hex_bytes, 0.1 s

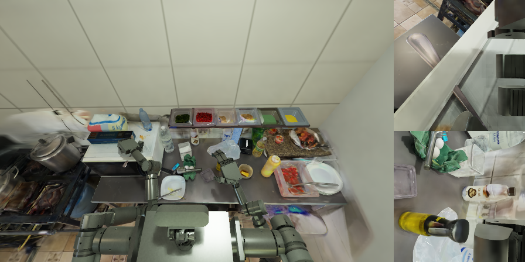R 107 925 459, -44 78 45, -20 40 -89, 120, tips -60 -30 152, -99 -164 147, -77 -188 143, -6 -90 63. L -512 940 601, -16 98 -8, -92 -12 38, 21, tips -57 92 119, -58 118 115, -34 140 123, -11 105 32. Camera 1267, -2 77 64, 100 3 0

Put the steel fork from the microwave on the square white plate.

800800800800800800002800800800800800800800800800800800800800800809800800800D2D800800800800800800800800800800800800
